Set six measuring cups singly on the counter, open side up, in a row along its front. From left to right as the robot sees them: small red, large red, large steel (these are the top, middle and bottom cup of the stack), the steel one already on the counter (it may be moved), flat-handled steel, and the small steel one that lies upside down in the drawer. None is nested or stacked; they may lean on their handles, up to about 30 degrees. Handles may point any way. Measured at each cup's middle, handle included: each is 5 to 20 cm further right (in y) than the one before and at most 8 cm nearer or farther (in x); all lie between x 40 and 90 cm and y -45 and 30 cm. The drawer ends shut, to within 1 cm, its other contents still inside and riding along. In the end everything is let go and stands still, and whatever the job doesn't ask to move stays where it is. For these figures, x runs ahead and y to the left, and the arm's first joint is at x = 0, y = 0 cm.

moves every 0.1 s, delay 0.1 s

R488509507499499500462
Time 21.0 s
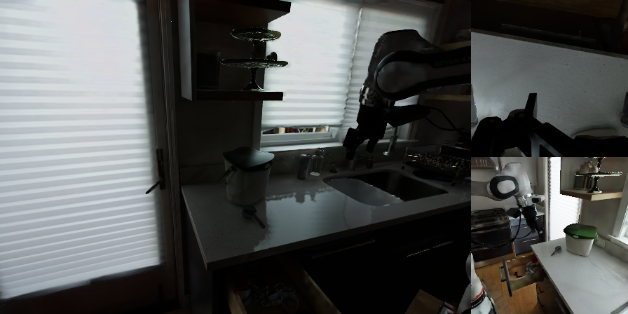C517 R599552426504597525412515454088e649495302

R477518513498498500462
R458531523496497500464
R444542531495497501475
R435548537494497501485
R431549540493497501500
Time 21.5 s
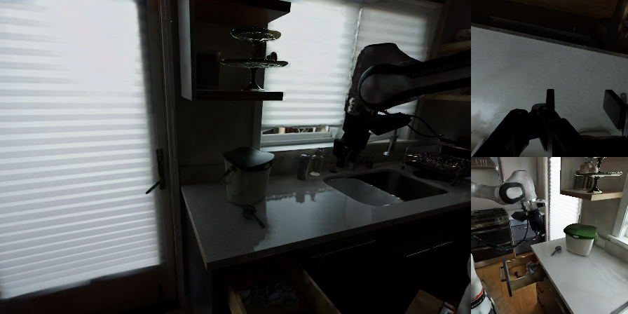C517 R590560431504597522414515451053e645492310

R430547543493497501500
R429545544493497501500
R428545544493497501500
R428545544493497502500
R428546542493497502500
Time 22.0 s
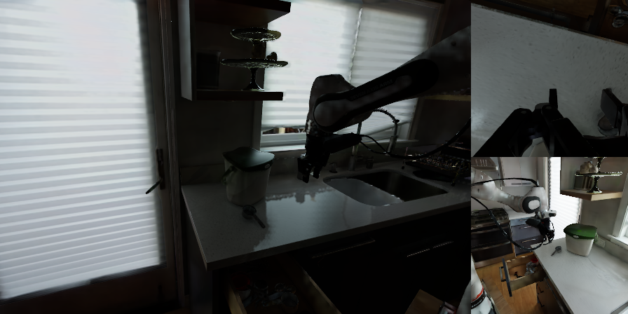C517 R567579442503599515418511445050e630487335

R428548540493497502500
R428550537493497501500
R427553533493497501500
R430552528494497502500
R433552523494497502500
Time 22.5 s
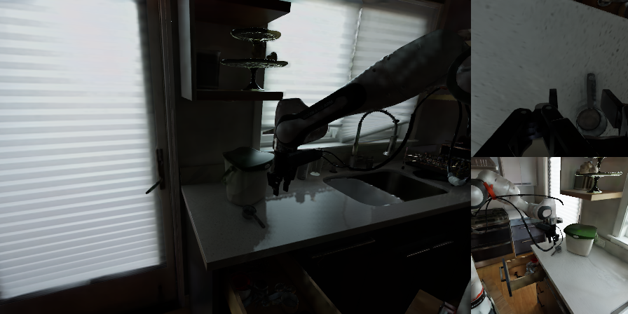C517 R543599452502600507421506439050e613492359

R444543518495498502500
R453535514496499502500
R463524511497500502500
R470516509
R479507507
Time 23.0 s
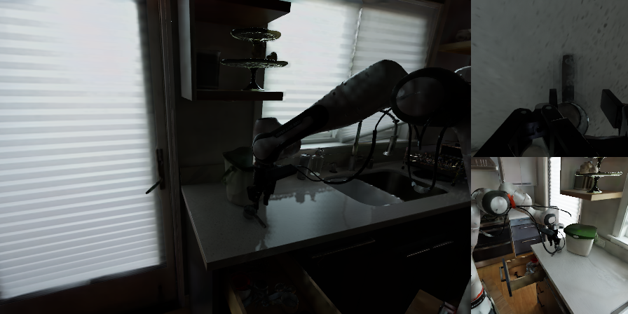C517 R527615456502600501424502435050e601502373

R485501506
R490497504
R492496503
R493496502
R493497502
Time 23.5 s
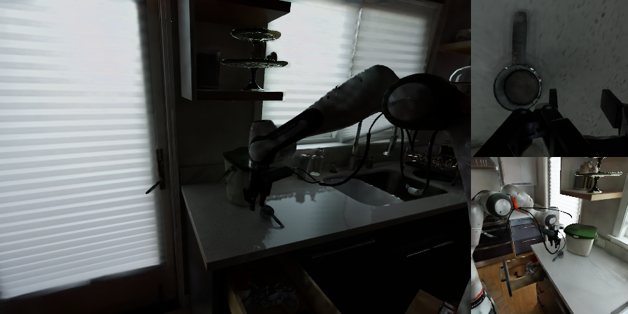C517 R524617457501600500424501435050e599505375

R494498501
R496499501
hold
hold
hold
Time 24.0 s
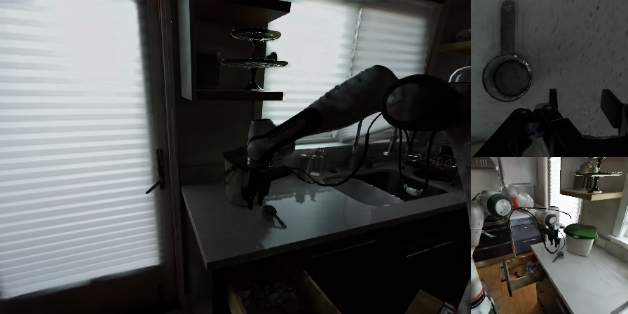C517 R522616458500600501423500436050e598505375

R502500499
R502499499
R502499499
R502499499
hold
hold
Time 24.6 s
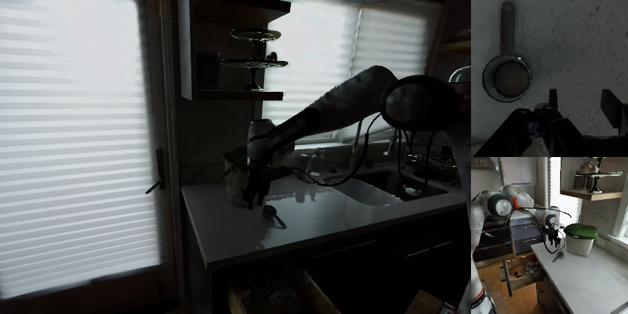C517 R523616457500600500423500437050e598505375

R517500501
R532500503
R550500504
R563500502500500500500
R560498499
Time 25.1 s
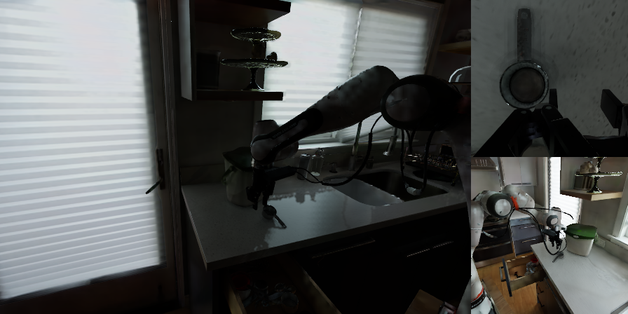C517 R530617460502600499421501438050e600505375

R552497497
R536500494502498503500
R525505493502497503500
R515515493502497503500
R509524494502497503500
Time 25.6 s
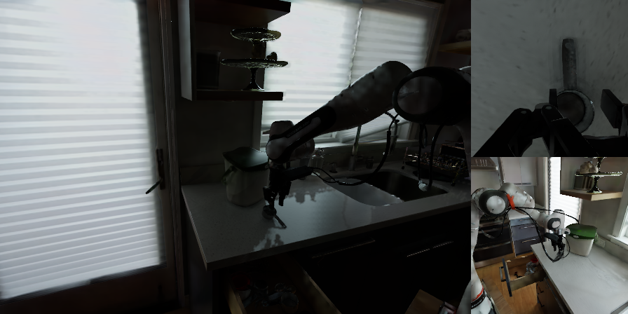C517 R545618462503600498420501440050e605501374

R506532495502497503500
R504538497502497502500
R503537499502497502500
R502533501503497502500
R502522502503497502500
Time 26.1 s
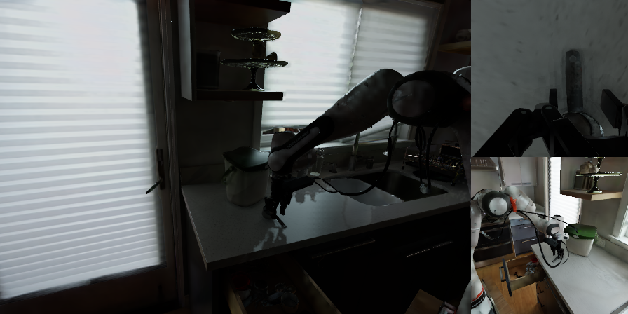C517 R547629460502600498421500439050e604503376

R502512502503497502500
R502504501503497502500
R502501501503497502500
R503501501503497502500
R504501500502498502500
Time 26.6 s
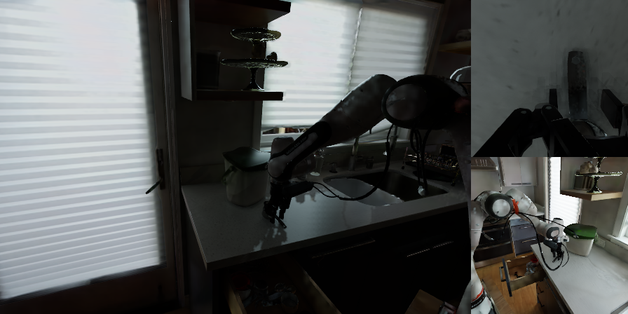C517 R546633460502600499421500439050e603504378

R504500498
R503498498
R501496497
R499496497
R499497498
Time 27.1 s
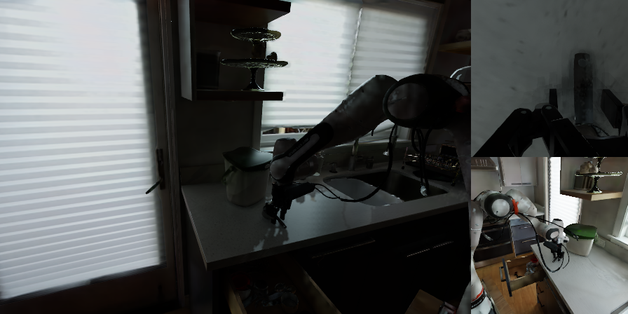C517 R547634461500600500422500438050e604504378

R499499499
hold
hold
hold
R500501500500500499460
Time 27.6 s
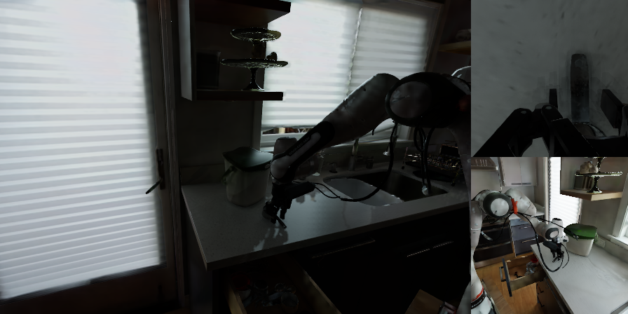C517 R547633460500600500422500437050e604503377

R500501500500500499460
R500501500500500499460
R500501501500500499463
R500501500500500499473
R500501500500500499482
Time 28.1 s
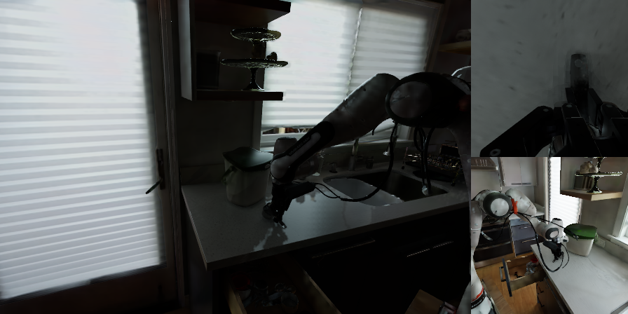C517 R547633460500600500422500437018e604503377

R504487499500500499482
R508474498500501499483
R522463494499510499490
R535455489499519499490
R546473485499525500490
R551495480499527500490
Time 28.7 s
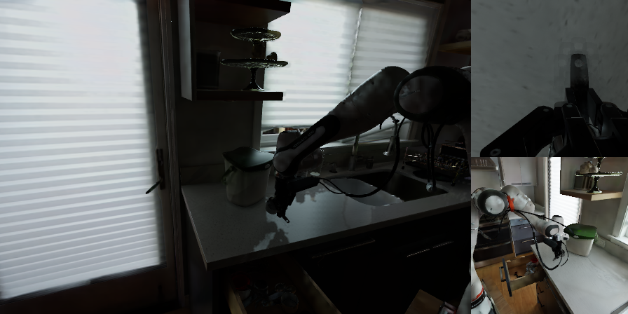C517 R552625461501600501417501445018e607500374

R542515479499520501490
R531527483499514501490
R518526489500508502490
R511522493501505502490
R504513499501504503490
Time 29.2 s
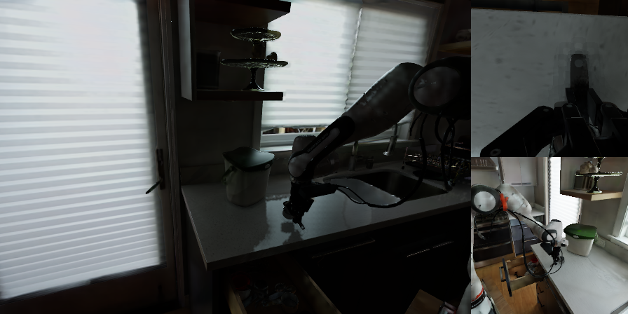C517 R566630455503600499408502461018e611497370

R501507502501503502490
R499503504501503502490
R498502504501503502490
R498502504501503502490
R498502504501503502490
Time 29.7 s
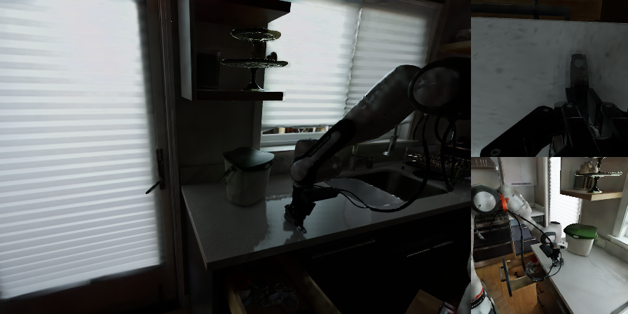C517 R567632454502600500408502462018e611497370

R498502504
R499501503
R499501501
hold
hold
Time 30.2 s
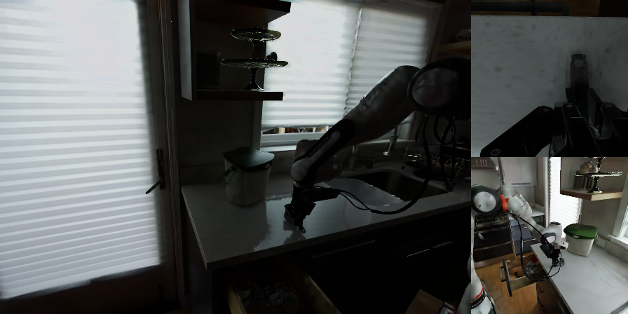C517 R567633455500600500407501464018e611497370

hold
R499501500500499500527
R499501500500499500527
R499501500499499500527
R499500500499499500517
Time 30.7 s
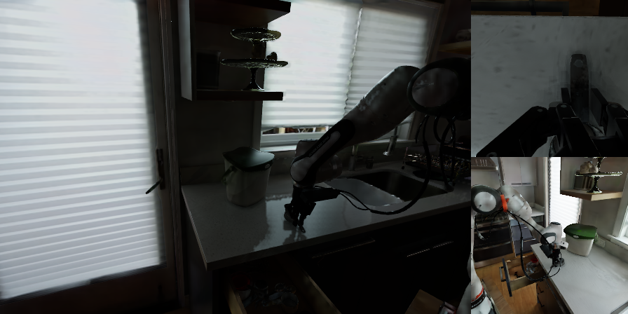C517 R567633455500600500407500464032e611497370

R500485495500499500508
R500469491
R486464471501493501500
R473462450502488501500
R460473429502483501500
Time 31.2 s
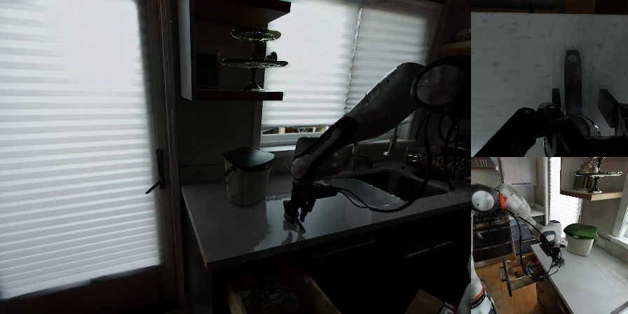C517 R564629454499600502407500462045e612496367

R455484418503480501500
R454492418504479502500
R456497422505480502500
R457500426506480502500
R457500429506480503500
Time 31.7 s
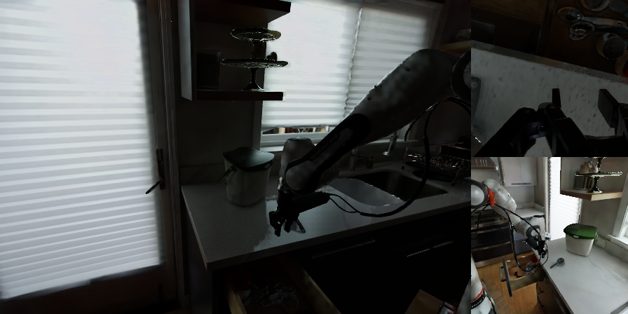C517 R543626426495600504419498441045e612491355

R457511435506482502500
R457522440506483502500
R465540458505487501500
R470557473503491501500
R479561489502495500500
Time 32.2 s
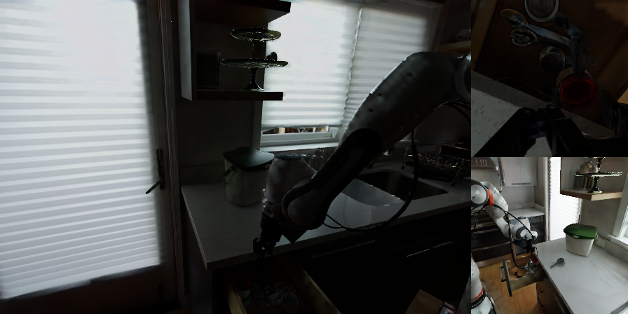C517 R526632402490599508434499425045e607492352

R485558499
R487545505
R487533508
R489518507
R491508506
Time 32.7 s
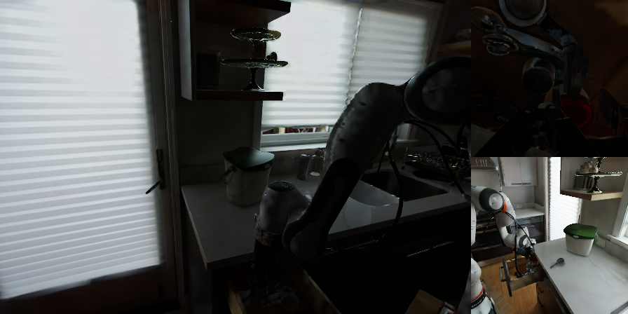C517 R522651400489599508436499423045e595500362

R494501504
R495498504
R497498503
R497498503
R498499502
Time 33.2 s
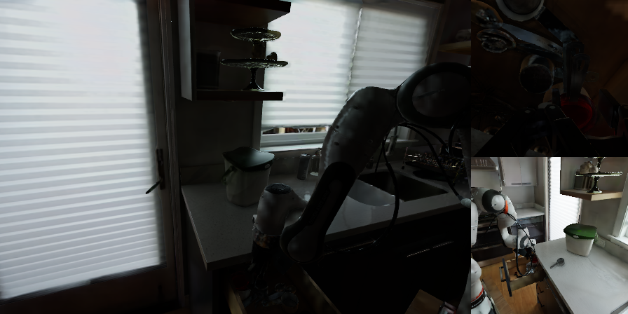C517 R521652400489599508436500423045e593501363

hold
hold
hold
hold
R500511501498500498500
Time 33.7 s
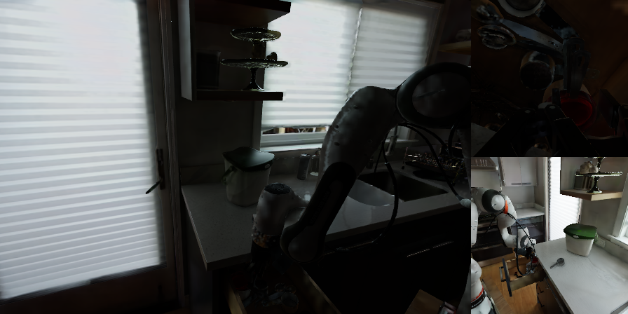C517 R520652401489599509437500423045e593502363

R500522501497500497500
R499530501496500496500
R499534502496500495500
R498531503496500495500
R498526503497500496500
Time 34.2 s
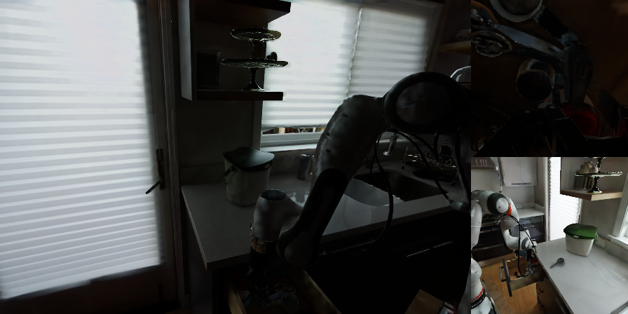C517 R520659401492599507436500423045e589505367

R498516502498499497500
R499508502
R500502501
hold
R502498500
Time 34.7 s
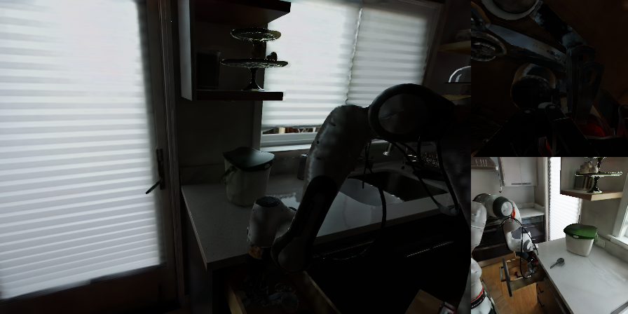C517 R519665401494600505436500423045e585510370

R503499499
R502498499
R501498499
R501498499
R501498499
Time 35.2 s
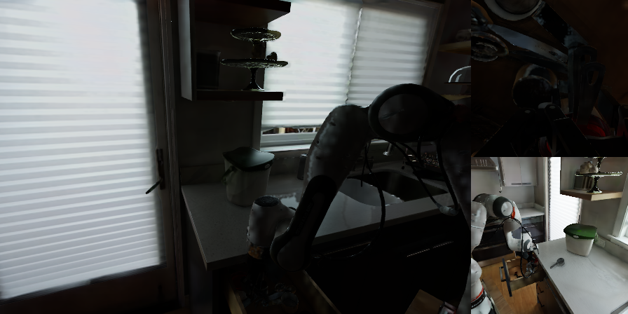C517 R520665402495600505437500423045e585510370

R501498499
R500498499
R500498499
R500498499
R500498499
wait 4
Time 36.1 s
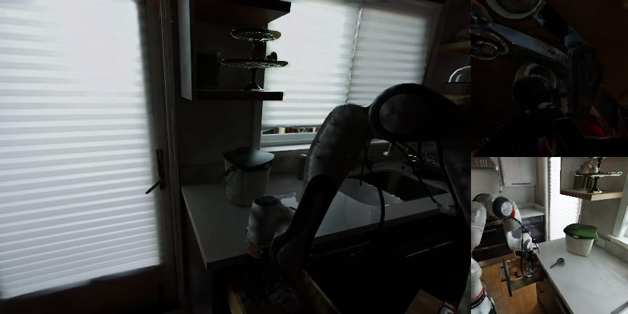C517 R520665401495600505437501422045e586510370

hold
hold
hold
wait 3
R502500500500500500460
R502500499500500500460
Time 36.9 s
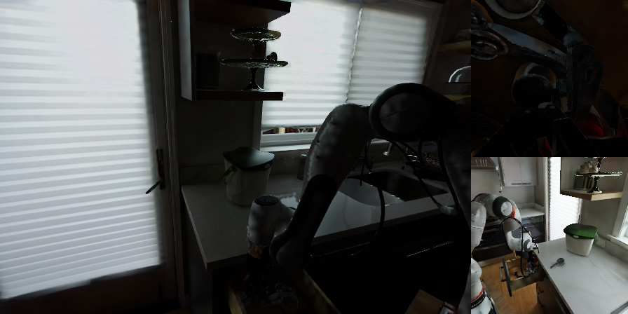C517 R520664401495600504437500422043e586510370

R502500500500500500460
R501500500500501500469
R500500501500501500479
R500500501500500500484
R501487500500500500484
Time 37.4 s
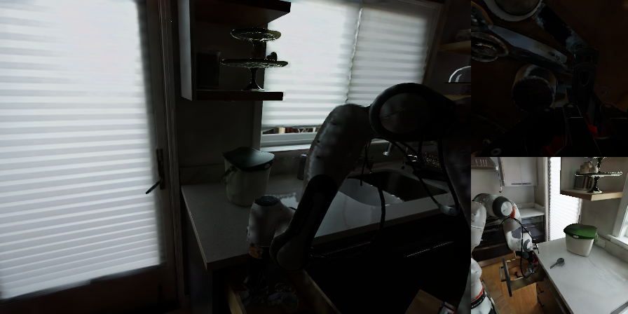C517 R520665401495600504437500423017e586509369

R502474500500500500484
R504463497
R506456495
R506466495
R505478496
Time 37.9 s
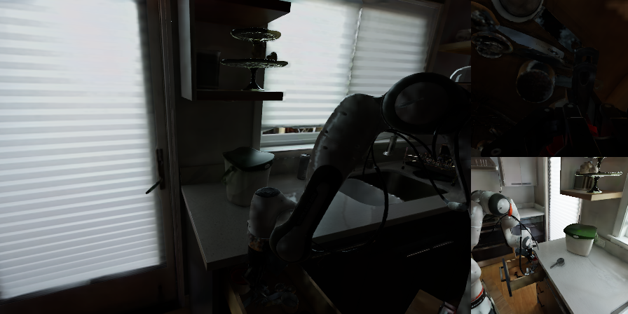C517 R520657401496600504436500423017e590505367

R504490498
R502497499
hold
R498499501
R497498502
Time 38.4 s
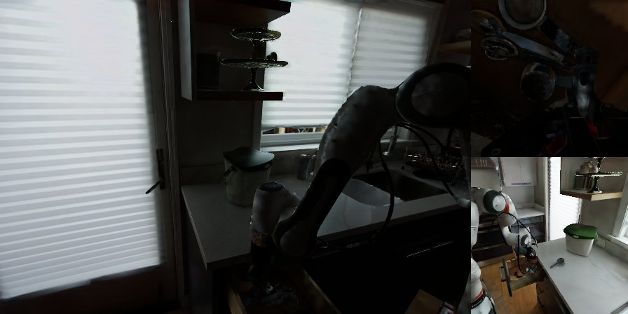C517 R522653400496600504437501423017e594502364

R497498501
R497498501
R497499501
R498499501
R498500501
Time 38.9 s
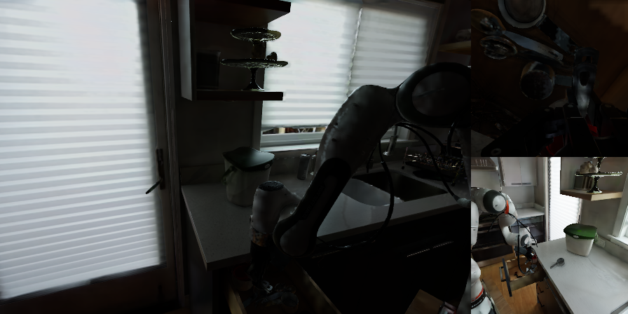C517 R522652400496600504437500423016e594502364

R498500501
R498500501
R498500501
R498500501
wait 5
R506500485500502500490
R513499471500505500490
R520492459500507500490
R525484452501509501490
R527461464501511501490
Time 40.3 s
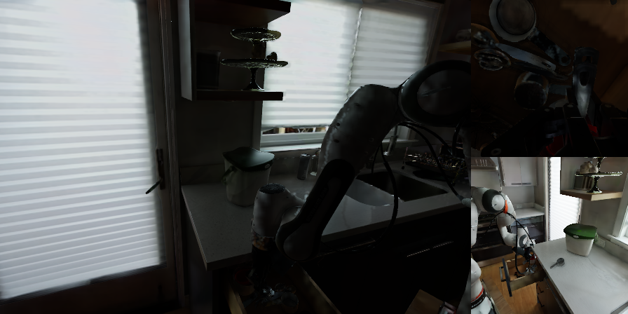C517 R524653394497600503435500424016e595500361

R528442478502512502490
R531422491502513501490
R535410499502513500490
R537410508502513500490
R538415515502512500490
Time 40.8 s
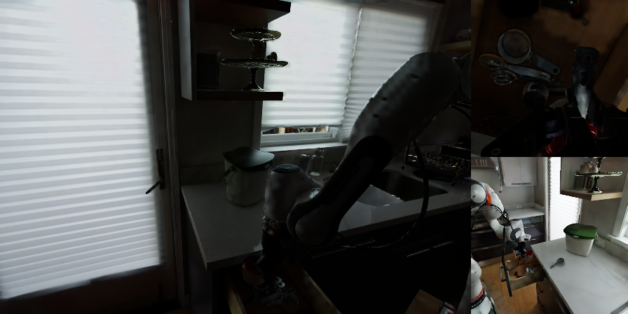C517 R530632388496600503424499435016e609490347

R535440536502512500490
R531463555502513500490
R526485574501513499490
R519498585499513498490
R514504593499512498490
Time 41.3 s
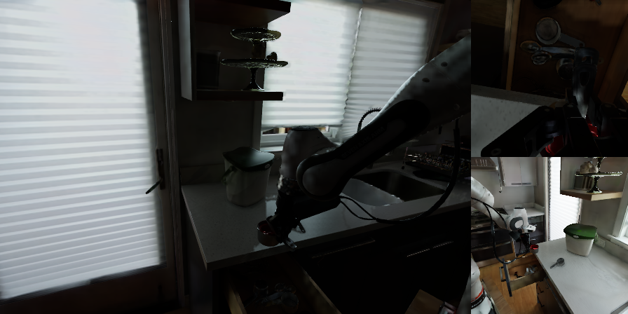C517 R540611404495600507414499449016e624487337

R509507596499511497490
R506517593499510497490
R504524589499510496490
R501536567499506496490
R498544547499503496490
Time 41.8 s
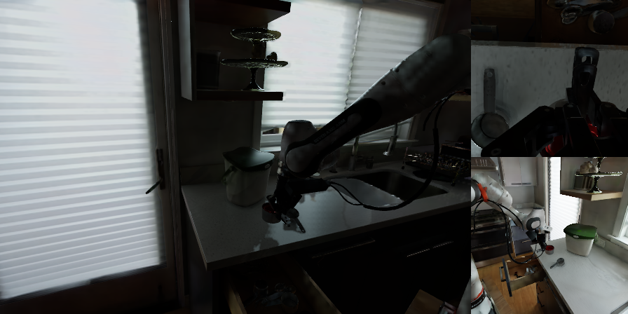C517 R544613435495600507407498463016e616490352

R496542528500501497490
R495537520
R497524515
R498513513
R499506512
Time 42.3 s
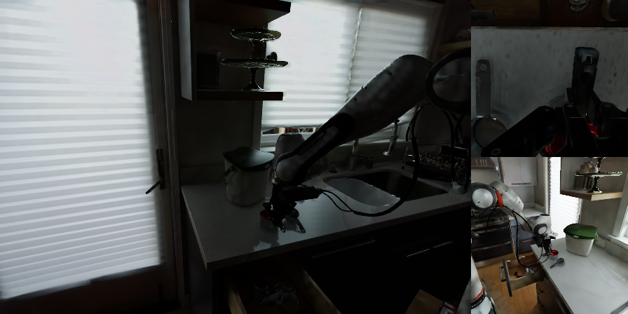C517 R543625442497600504407499464016e609494363

R500504512503500499490
R501504511
R501505510
R501505508
R500505506
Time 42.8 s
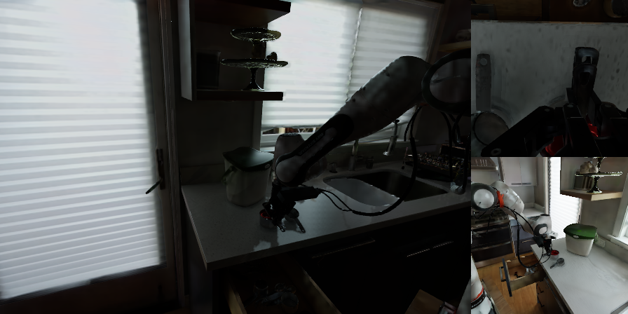C517 R543625443497600506407500463016e608495363

R500503503
R499501501
R500501500
hold
hold
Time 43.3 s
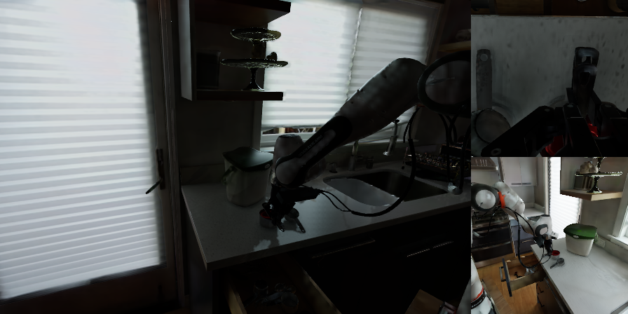C517 R543626445498600507407500464016e608496364

hold
R500501499500500500518
R500501498500500500518
R500501499500500500518
R500501499500500500517
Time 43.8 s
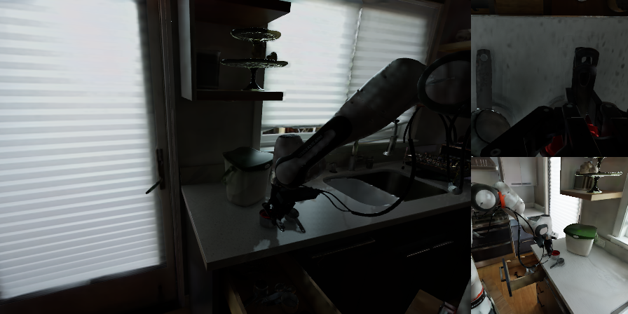C517 R543626445498600507407500465022e608496364

R499486502498500499507
R498471505497500499500
R494463518495500498500
R490459529494500498500
R489468532493499498500
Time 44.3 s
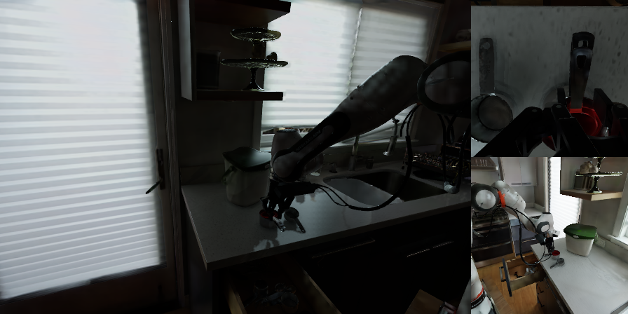C517 R541620449499600506406501465035e607496365

R488481532493498499500
R491495521493498499500
R493502511494498500500
R496503503494498500500
R498500498495498501500
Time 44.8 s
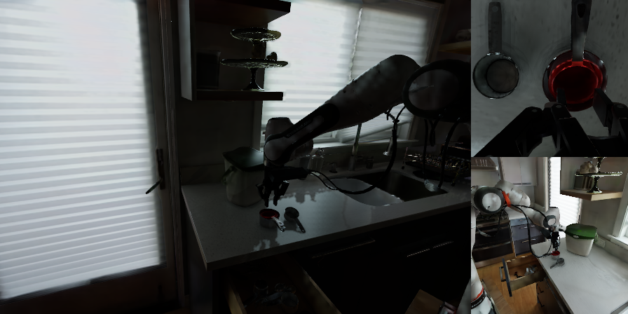C517 R538614458501600504406502466035e605499369

R499497496495498501500
R500496495495498501500
R500496496496498501500
R500498497
R499500498
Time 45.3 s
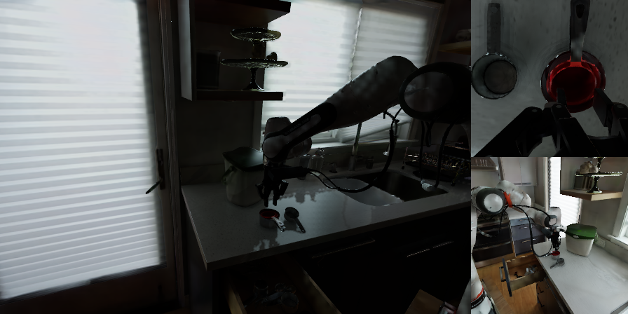C517 R538614458501600501406501465035e604499370

R499501498
R499501499
hold
hold
hold
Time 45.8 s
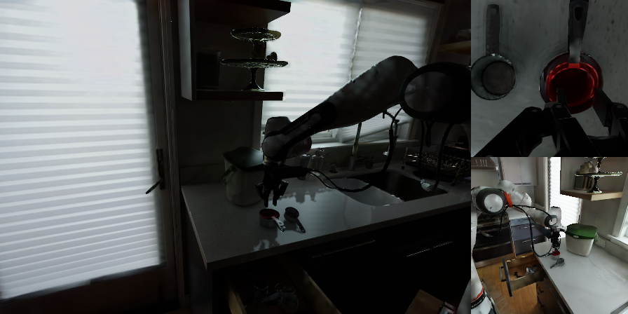C517 R538614458500600499407500464035e604500371

hold
R500513501501500500472
R500527501501500500472
R500537502501500500474
R499544504501500500485
R500539504502500501495
